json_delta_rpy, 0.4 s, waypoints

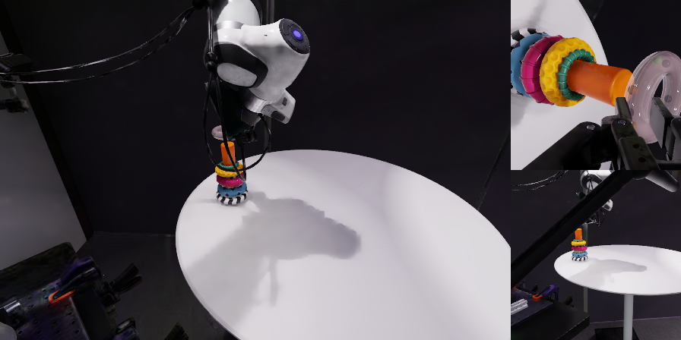R 618 67 238, 12 68 -72, 14 71 69, 22. Camera 180 -472 501, 61 63 -48, 71 -70 -1

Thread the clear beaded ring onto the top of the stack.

{"arm": {"position": {"x": 2.2, "y": -1.7, "z": -38.9}, "rotation": {"roll": 0.0, "pitch": -0.2, "yaw": 0.0}, "grip": 0.00}}
